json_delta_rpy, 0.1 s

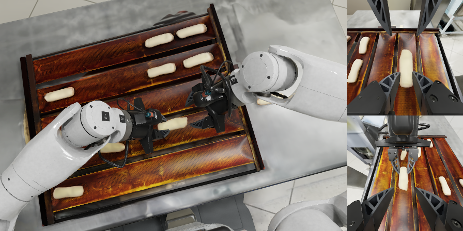R 323 -102 203, 1 60 -80, 100 -1 0, 49. L 319 -24 149, 0 -63 -78, -100 -1 0, 30. Camera 153 -6 940, 24 -6 -97, -24 -97 0

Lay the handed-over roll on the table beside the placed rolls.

{"right": {"position": {"x": 1.0, "y": -0.9, "z": -0.1}}, "left": {"grip": 0.31}}
